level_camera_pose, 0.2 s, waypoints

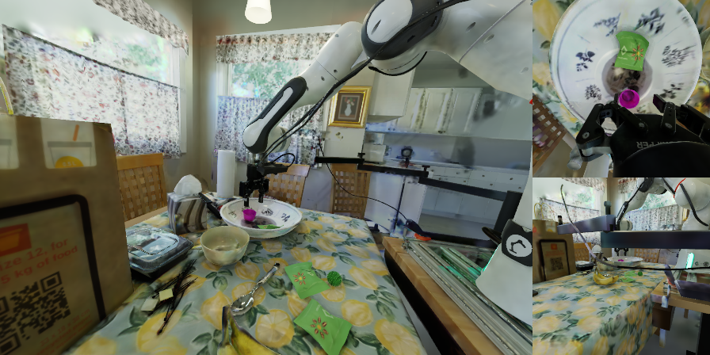R -31 274 735, 0 100 -1, -68 -1 -73, 79. Camera 370, 2 21 98, 100 -8 0
R492568434500600499432499427079

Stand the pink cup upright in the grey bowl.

R491571437500600500432500427079
